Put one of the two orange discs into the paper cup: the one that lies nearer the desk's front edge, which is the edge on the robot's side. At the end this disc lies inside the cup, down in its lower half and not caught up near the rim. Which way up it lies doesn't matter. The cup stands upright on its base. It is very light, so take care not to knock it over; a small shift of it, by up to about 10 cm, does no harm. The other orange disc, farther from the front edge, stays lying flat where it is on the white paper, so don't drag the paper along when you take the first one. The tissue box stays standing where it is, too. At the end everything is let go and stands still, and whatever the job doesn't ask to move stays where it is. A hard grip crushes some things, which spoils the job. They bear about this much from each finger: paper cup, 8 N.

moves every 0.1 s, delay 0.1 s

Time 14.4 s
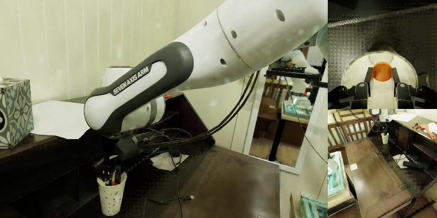C517 R472605381497600501563501578029e562487319

R498501499
R500499498
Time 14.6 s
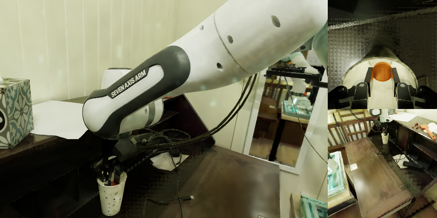C517 R471606381497600502562500578029e561488319

R501498498
R502497498
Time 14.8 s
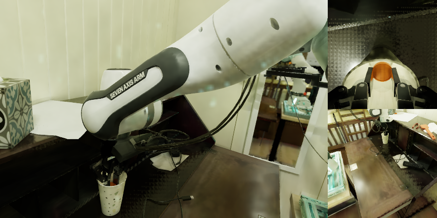C517 R470606381497600502562500578029e561489319

R503498498
R503498498
R503498498
R502498499
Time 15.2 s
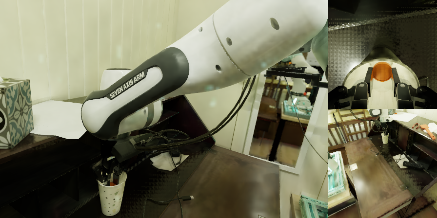C517 R470606381497600502562500578029e561489319

R502497499
R502497499
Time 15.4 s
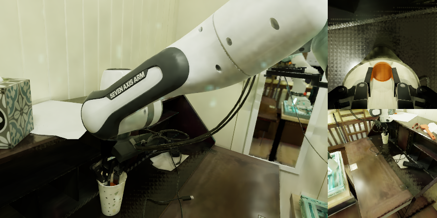C517 R471606381498600502562500578029e561489319

R501497499
R501498499
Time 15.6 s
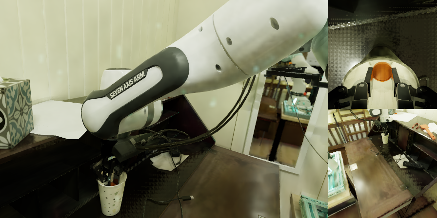C517 R471606381498600502562500578029e561488319

R501498499
R501499499500500500514
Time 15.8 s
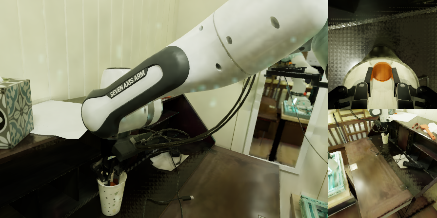C517 R471606381497600502562500578029e561488319

R502499499500500500508
R502500500500500500508
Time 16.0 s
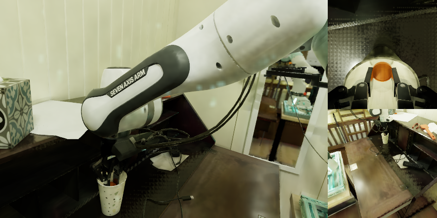C517 R471605381497600501562501578033e561488319

R502500500
R502490500
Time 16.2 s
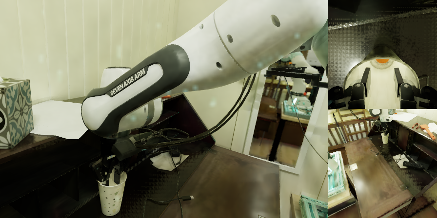C517 R471605381497600501562501578037e561488319

R502479499
R503460499
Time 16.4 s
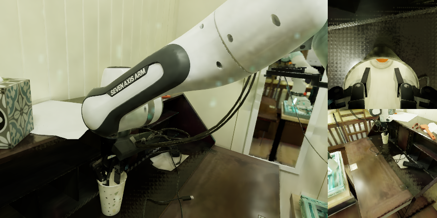C517 R470604381497600501562501578037e562487319

R504446498
R505437497501500499533
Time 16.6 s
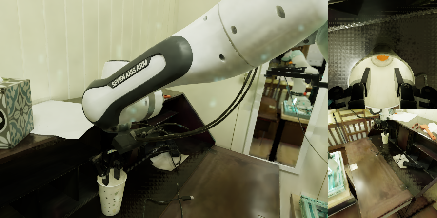C517 R470599381497600501562502578037e563485319

R506434496501500499533
R506435497501501499540
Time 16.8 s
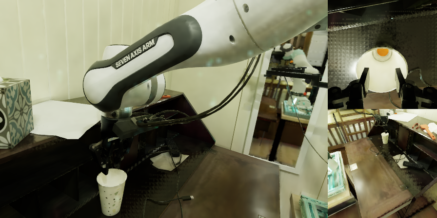C517 R470590381496600501562502579046e566481319

R505437497501501498537
R504457498501501498528
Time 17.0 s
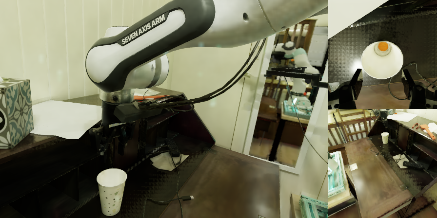C517 R471580381496600500562502579065e570477319

R502475498502501498518
R500490499503501498509
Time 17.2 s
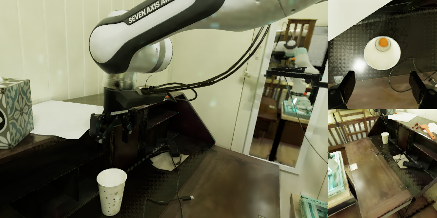C517 R471573381496600499562503579084e572474320

R500498500504501498500
R499500500504501498500
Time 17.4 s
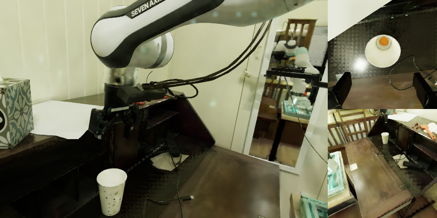C517 R472571381496600498562504579088e573473321

R499500500504501498500
R498500500503500499500
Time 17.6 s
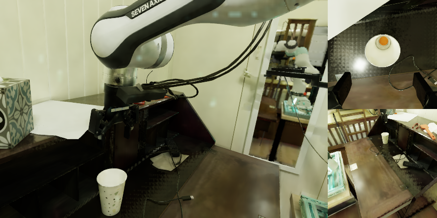C517 R472571380497600499562503578088e573473321

R498500501
R497500503
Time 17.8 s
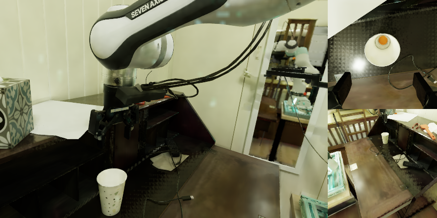C517 R472571380498600500562501578088e573473320

R497500504
R497500503
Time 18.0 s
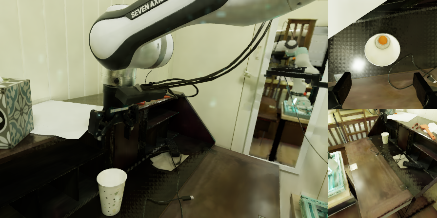C517 R472571380498600500562501578088e573473320

R498500503
R498500503
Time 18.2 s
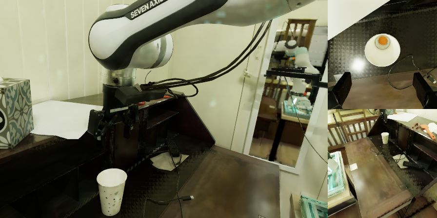C517 R472571380498600501562501579088e573473320

R499500503
R499500502
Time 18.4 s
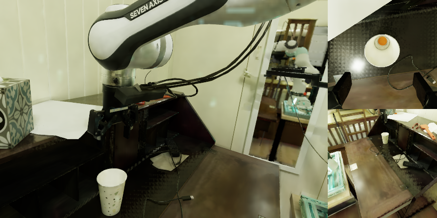C517 R472571380498600501562500579088e573473320

hold
hold
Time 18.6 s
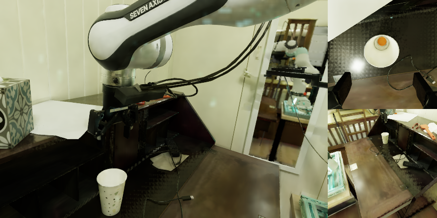C517 R472571380498600502562500578088e573473320

hold
hold
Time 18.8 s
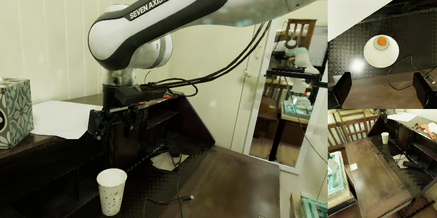C517 R472571380498600502562500578088e573473320

hold
hold
